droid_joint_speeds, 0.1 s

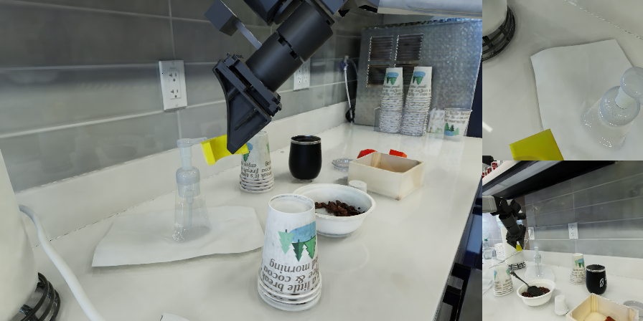R joints 31 115 124 -53 -10 -10, 424 281 200, 51 52 -69, 71 -71 0, 28. Camera 72 540 315, 76 -57 -31, -61 -79 -3

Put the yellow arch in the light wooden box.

[-0.47, -0.61, -0.95, 0.37, 0.11, 0.10, 0.91]
